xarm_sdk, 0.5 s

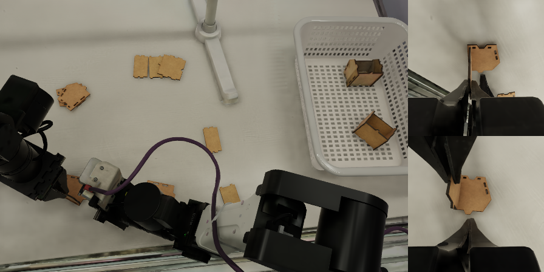R 169 148 19, 36 86 -37, 92 -38 0, 0. L 175 205 58, -1 0 -100, 88 -47 -1, 3. Camera 21 5 719, 37 -9 -93, -2 -100 9
right.set_servo_cartesian([168.5, 147.6, 18.5, 179.6, -68.3, 67.8])
right.set_gripper_position(0)
left.set_servo_cartesian([174.8, 204.6, 58.1, -179.7, 0.2, 61.8])
left.set_gripper_position(25)

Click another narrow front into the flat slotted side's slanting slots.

right.set_servo_cartesian([165.2, 97.4, 69.9, 196.1, -59.9, 49.8])
left.set_servo_cartesian([169.8, 206.6, 60.0, -178.7, 0.0, 62.0])
left.set_gripper_position(212)
